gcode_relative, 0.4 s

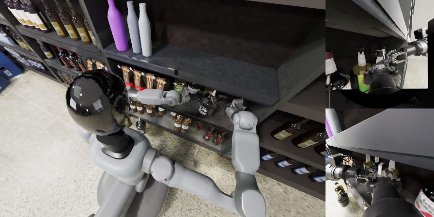R 580 -319 736, 73 62 -30, 65 -76 0, 37. L 578 -330 714, 58 -80 -15, -81 -59 0, 38. Camera -107 -260 1367, 54 25 -80, 42 -91 0

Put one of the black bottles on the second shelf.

T1 G91 G1 X0.0 Y-0.3 Z1.0 A0.3 B0.0 C0.1 S57.7
T2 G91 G1 X0.3 Y0.4 Z1.0 A0.1 B-0.1 C0.2 S58.1
